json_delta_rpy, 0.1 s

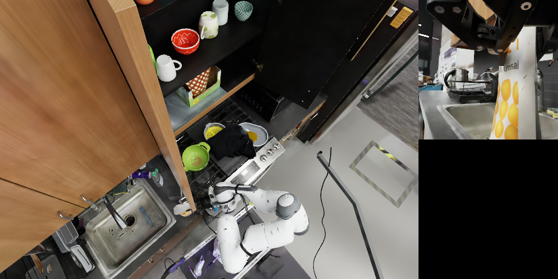R 314 57 308, 43 86 -29, 90 -44 3, 32. Camera 30 103 1817, 34 -27 -90, -62 -79 0

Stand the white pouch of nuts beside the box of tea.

{"arm": {"position": {"x": 0.5, "y": 0.1, "z": -0.4}, "grip": 0.00}}
